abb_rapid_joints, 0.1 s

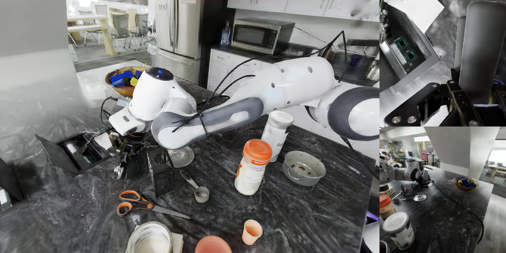R joints 6 60 23 -54 -23 137 -105, 844 291 25, 40 17 -90, -68 -60 -41, 31. Camera 401 573 501, 43 -69 -59, -83 -55 4
MoveAbsJ [6.3,60.4,22.9,-54.4,-23.2,137.0,-104.8], vmax, fine, tool0;
g_MoveTo 31.1;

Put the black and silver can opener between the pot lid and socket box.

MoveAbsJ [6.2,60.7,23.0,-53.8,-23.0,136.6,-105.0], vmax, fine, tool0;
g_MoveTo 0.3;
